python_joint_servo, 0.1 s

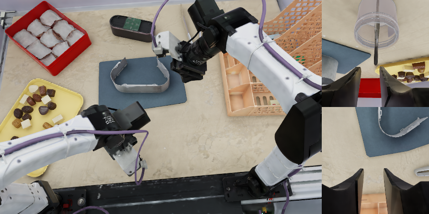R joints 23 100 88 -60 -27 -57, 324 -111 165, 6 53 -85, 99 -10 1, 29. L joints -58 89 56 -55 -13 87, 199 122 83, 20 9 -98, -57 82 -4, 30. Camera -24 -19 803, 37 -2 -93, -8 -100 -1
right.servo_j([0.393, 1.747, 1.541, -1.049, -0.478, -1.003])
right.gripper.move(0.029)
left.servo_j([-1.018, 1.548, 0.982, -0.964, -0.226, 1.522])
left.gripper.move(0.030)

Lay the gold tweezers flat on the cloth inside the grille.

right.servo_j([0.347, 1.698, 1.553, -1.145, -0.523, -1.073])
right.gripper.move(0.030)
left.servo_j([-1.038, 1.584, 0.948, -0.933, -0.238, 1.501])
